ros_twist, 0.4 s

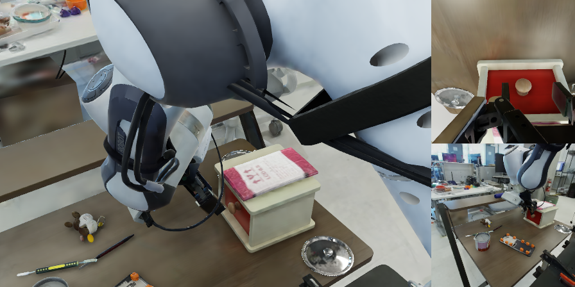R 594 -74 98, -3 -50 -87, 100 -7 0, 54. Camera 23 259 732, 68 -41 -60, -51 -86 0

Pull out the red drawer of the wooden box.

twist: {linear: {x: -0.003, y: -0.040, z: -0.043}, angular: {x: -0.04, y: 0.00, z: 0.00}}
gripper: {position: 0.053}
